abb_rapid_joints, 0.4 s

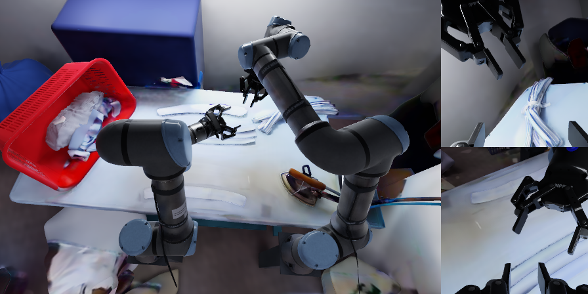R joints -64 -117 -62 -112 116 -131, 539 -59 292, -48 25 -84, 47 88 0, 31. L joints -86 -114 -136 52 34 35, 505 -11 234, 58 -79 -18, -79 -51 -33, 87. Camera -90 32 1072, 47 1 -88, 6 -100 2
T_ROB_R: MoveAbsJ [-63.7,-117.3,-62.0,-111.6,116.1,-130.7], vmax, fine, tool0;
T_ROB_R: g_MoveTo 31.4;
T_ROB_L: MoveAbsJ [-86.2,-114.3,-135.9,51.5,33.8,35.0], vmax, fine, tool0;
T_ROB_L: g_MoveTo 86.7;

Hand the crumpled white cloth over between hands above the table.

T_ROB_R: g_MoveTo 31.8;
T_ROB_L: MoveAbsJ [-86.4,-114.2,-135.9,51.7,32.6,35.5], vmax, fine, tool0;
T_ROB_L: g_MoveTo 87.2;
